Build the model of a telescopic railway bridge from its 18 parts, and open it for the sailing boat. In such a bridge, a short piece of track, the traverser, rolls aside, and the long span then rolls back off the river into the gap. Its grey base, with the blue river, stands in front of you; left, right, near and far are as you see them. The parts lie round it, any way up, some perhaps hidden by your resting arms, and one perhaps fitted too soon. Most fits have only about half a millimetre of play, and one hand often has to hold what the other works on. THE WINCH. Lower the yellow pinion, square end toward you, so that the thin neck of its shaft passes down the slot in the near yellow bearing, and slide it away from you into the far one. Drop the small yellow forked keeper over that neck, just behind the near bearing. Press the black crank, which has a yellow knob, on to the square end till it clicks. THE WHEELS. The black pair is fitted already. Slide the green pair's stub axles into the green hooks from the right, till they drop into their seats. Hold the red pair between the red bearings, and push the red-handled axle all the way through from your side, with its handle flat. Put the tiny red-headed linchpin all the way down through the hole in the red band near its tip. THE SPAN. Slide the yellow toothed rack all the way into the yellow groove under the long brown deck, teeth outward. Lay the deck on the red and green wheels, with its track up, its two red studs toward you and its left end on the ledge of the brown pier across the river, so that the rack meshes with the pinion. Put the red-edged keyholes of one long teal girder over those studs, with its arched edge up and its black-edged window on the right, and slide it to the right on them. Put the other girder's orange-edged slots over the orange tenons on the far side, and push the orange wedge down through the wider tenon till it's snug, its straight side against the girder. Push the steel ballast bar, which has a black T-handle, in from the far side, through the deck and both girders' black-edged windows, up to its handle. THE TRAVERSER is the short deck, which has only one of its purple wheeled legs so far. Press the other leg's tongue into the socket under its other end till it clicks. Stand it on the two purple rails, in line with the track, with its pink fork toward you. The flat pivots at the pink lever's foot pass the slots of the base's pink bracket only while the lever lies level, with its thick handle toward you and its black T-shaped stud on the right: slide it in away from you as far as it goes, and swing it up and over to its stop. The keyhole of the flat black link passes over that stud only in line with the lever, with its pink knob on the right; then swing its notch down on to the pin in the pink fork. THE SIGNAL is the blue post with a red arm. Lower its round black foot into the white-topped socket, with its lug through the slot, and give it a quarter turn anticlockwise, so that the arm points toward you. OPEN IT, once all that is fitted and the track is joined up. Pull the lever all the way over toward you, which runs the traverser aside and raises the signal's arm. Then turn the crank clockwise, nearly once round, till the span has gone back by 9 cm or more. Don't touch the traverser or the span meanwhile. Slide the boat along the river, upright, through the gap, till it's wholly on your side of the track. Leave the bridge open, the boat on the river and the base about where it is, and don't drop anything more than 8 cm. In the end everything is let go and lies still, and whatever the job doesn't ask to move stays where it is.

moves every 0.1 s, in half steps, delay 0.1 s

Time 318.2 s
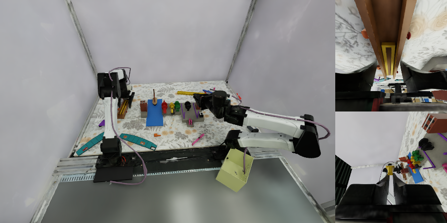C543 R541620414475515596506599486010 L423678453499600500600501494075

hold
L500498500500500500460
L500498500500500500460
L500498500500500500460
